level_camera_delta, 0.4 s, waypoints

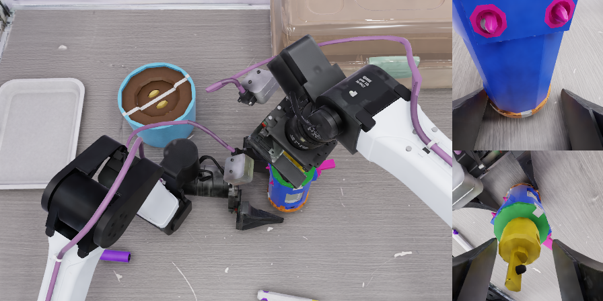R 87 690 309, -27 93 25, 64 -3 77, 67. L 64 837 302, 100 4 -9, -9 0 -100, 89. Camera 856, -3 90 42, 100 4 0

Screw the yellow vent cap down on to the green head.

R502501494494410482501 L510498506500498499501
